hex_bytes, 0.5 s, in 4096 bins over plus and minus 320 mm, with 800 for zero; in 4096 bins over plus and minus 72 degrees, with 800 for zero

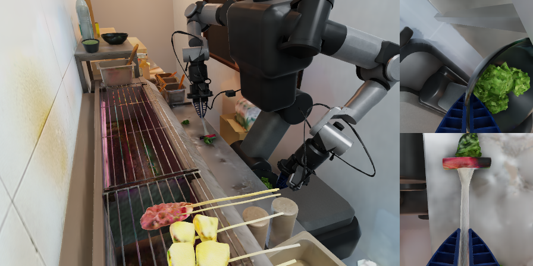R 3 502 1107, 8 95 -29, -96 0 -28, 9. L 299 641 745, -42 89 17, -83 -45 33, 3. Camera 583, 0 48 88, 100 1 0

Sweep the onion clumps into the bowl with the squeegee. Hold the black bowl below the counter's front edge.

AC78938EC890808660FFF800800800800800800FFF
